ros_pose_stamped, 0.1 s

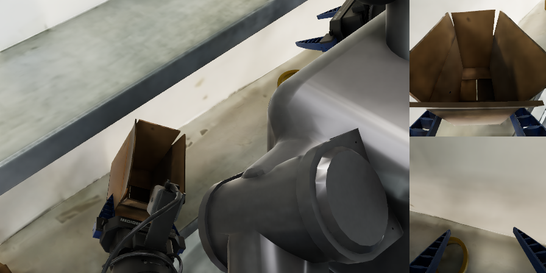R 344 -322 132, 80 20 -57, 25 -97 2, 101. L 272 211 85, 80 -50 -32, -60 -66 -45, 82. Camera -123 416 788, 47 -43 -77, -67 -74 0
right_pose: {position: {x: 0.3439, y: -0.3219, z: 0.1321}, orientation: {x: -0.877, y: -0.118, z: -0.463, w: 0.050}}
right_gripper: {position: 0.1010}
left_pose: {position: {x: 0.2717, y: 0.2106, z: 0.0855}, orientation: {x: 0.704, y: -0.409, z: 0.581, w: 0.019}}
left_gripper: {position: 0.0824}

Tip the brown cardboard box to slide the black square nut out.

left_pose: {position: {x: 0.2709, y: 0.2100, z: 0.0884}, orientation: {x: 0.686, y: -0.445, z: 0.574, w: -0.046}}
left_gripper: {position: 0.0753}
